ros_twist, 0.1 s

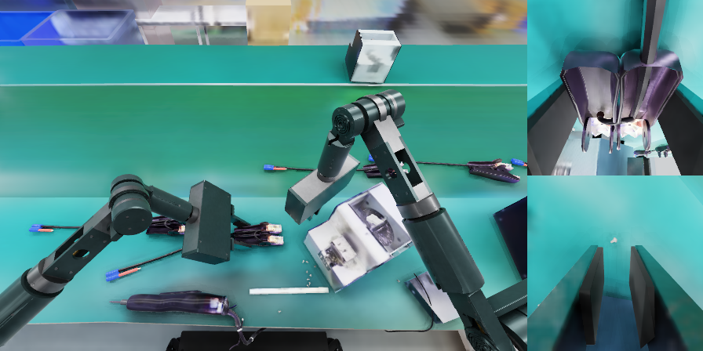R 466 -150 50, 0 1 -100, 64 -77 -1, 15. L 418 11 17, 4 -57 -82, 100 8 -1, 46. Camera 224 -40 552, 57 1 -82, 1 -100 0

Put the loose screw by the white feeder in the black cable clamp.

right_twist: {linear: {x: 0.009, y: 0.017, z: -0.047}, angular: {x: -0.04, y: 0.03, z: -0.01}}
right_gripper: {position: 0.014}
left_twist: {linear: {x: 0.000, y: 0.000, z: 0.000}, angular: {x: 0.00, y: 0.00, z: 0.00}}
left_gripper: {position: 0.040}
